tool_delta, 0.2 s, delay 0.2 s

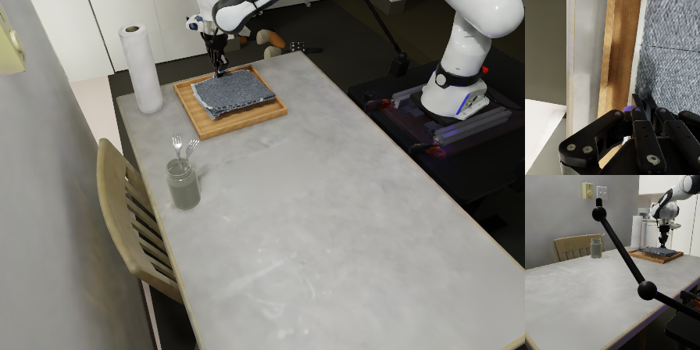R -155 748 1143, -1 100 2, 51 2 -86, 9. Camera 803, 0 75 66, 100 0 0

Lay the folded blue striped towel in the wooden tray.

R499501499497499498491
